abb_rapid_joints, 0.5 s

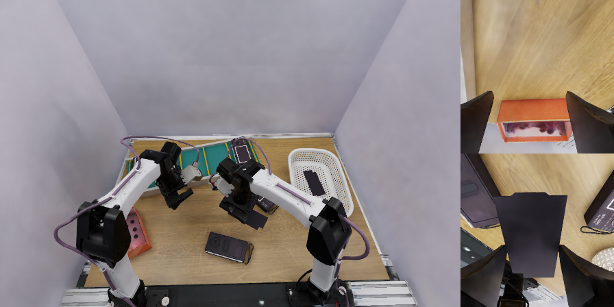R joints 42 106 94 -72 -3 -13, 247 -76 136, 3 11 -99, 83 -56 -4, 62. L joints -17 107 90 -67 7 45, 336 206 119, 6 -15 -99, -89 -46 2, 86. Camera -66 -8 887, 62 -3 -78, -5 -100 -1
T_ROB_R: MoveAbsJ [42.3,106.5,94.1,-72.2,-2.7,-13.3], vmax, fine, tool0;
T_ROB_R: g_MoveTo 61.8;
T_ROB_L: MoveAbsJ [-17.1,106.9,90.5,-67.4,7.4,45.0], vmax, fine, tool0;
T_ROB_L: g_MoveTo 85.9;

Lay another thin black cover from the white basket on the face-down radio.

T_ROB_R: MoveAbsJ [61.3,110.0,94.9,-66.5,-0.9,-9.6], vmax, fine, tool0;
T_ROB_R: g_MoveTo 49.3;
T_ROB_L: g_MoveTo 86.2;
